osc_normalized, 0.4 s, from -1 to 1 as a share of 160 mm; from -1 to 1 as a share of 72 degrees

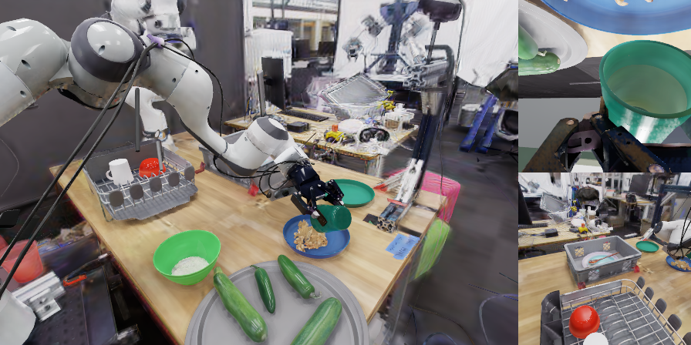R 691 -172 106, -8 -88 -47, 100 -9 -1, 65. Camera 235 -523 502, 51 75 -43, 81 -58 -5

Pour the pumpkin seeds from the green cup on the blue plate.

[0.001, 0.004, 0.000, 0.000, 0.000, 0.000, 0.41]
